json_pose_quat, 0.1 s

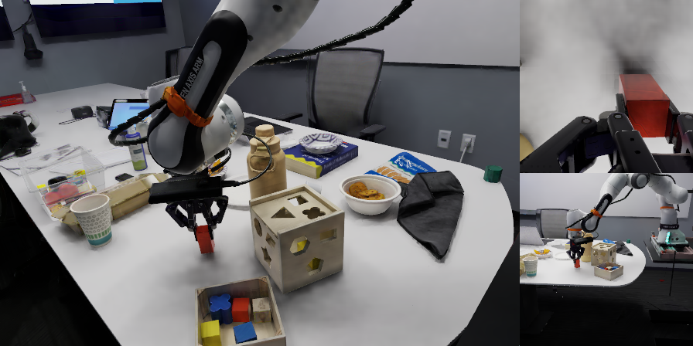R 637 245 52, -1 -4 -100, 69 73 -4, 29. Camera 78 555 481, 68 -60 -42, -69 -72 -8
{"arm": {"position": [0.637, 0.245, 0.052], "rotation": [0.004, 0.368, 0.929, -0.022], "gripper": 0.029}}

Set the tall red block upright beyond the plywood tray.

{"arm": {"position": [0.648, 0.250, 0.050], "rotation": [0.003, 0.380, 0.925, -0.005], "gripper": 0.000}}
